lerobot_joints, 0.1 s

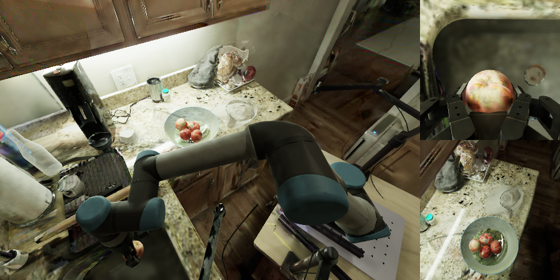R joints -136 -44 64 -107 -83 151, 436 641 84, -12 5 -99, -95 29 13, 57. Camera 153 578 832, 41 -49 -77, -77 -64 0
{"j1.pos": -136.4, "j2.pos": -44.4, "j3.pos": 64.4, "j4.pos": -106.5, "j5.pos": -83.3, "j6.pos": 150.7, "grip.pos": 68}

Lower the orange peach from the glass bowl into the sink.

{"j1.pos": -135.9, "j2.pos": -42.3, "j3.pos": 65.5, "j4.pos": -109.4, "j5.pos": -82.9, "j6.pos": 150.7, "grip.pos": 67}
